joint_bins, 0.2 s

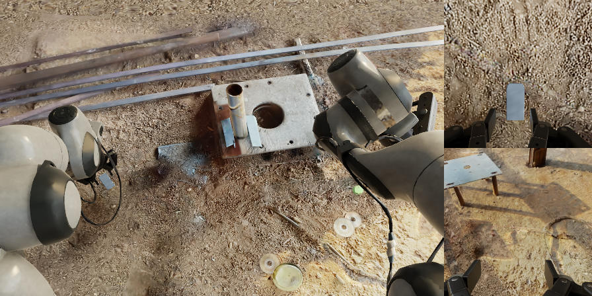R joints 18 -12 -24 -132 -46 93 126, 362 -507 341, -38 -65 -66, -89 45 7, 81. L joints -1 21 6 -133 -4 153 -28, 519 336 49, 0 1 -100, 59 -81 -1, 48. Camera -1 -16 1128, 49 -3 -87, -6 -100 0

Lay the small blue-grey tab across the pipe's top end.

128 128 128 128 128 128 128 231 128 127 128 127 128 128 129 137
